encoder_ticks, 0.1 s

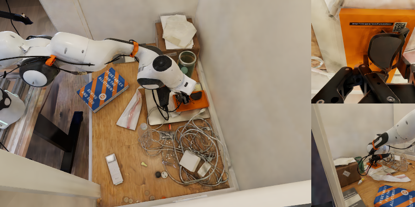R joints 14 74 -16 -47 26 144 -17, 885 99 56, 41 9 -91, -22 98 0, 49. Camera 731 -393 946, -1 45 -89, 100 2 0
2204,2891,1863,1514,2341,3684,1851,49

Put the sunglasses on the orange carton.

2196,2908,1857,1545,2340,3671,1871,9
